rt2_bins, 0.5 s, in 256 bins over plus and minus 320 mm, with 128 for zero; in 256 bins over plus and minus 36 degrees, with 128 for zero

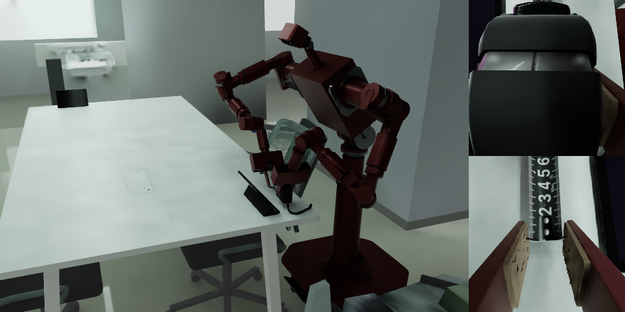R 257 13 40, 1 56 -83, 100 -3 0, 21. L 262 152 72, -3 -49 -87, -100 6 0, 43. Camera 1042 1675 839, -32 -88 -34, -94 34 0

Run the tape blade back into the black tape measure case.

0 128 135 128 128 128 128 255 128 118 128 128 128 128 255
